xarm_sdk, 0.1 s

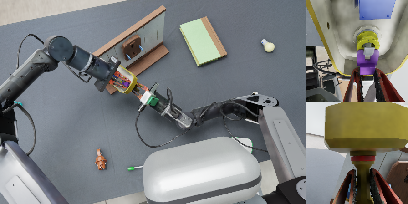R 459 68 218, 73 65 19, 58 -74 34, 14. L 441 86 291, -33 -62 -71, 58 -73 37, 15. Camera 164 69 1029, 26 -7 -96, -25 -97 0
right.set_servo_cartesian([459.2, 67.7, 217.8, 61.5, -67.2, 158.3])
right.set_gripper_position(132)
left.set_servo_cartesian([440.6, 85.8, 290.8, 152.5, 36.9, 21.0])
left.set_gripper_position(139)

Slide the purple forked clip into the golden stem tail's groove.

right.set_servo_cartesian([459.2, 67.7, 219.2, 60.6, -67.0, 159.5])
right.set_gripper_position(0)
left.set_servo_cartesian([442.2, 87.2, 289.6, 153.0, 35.2, 21.7])
left.set_gripper_position(0)
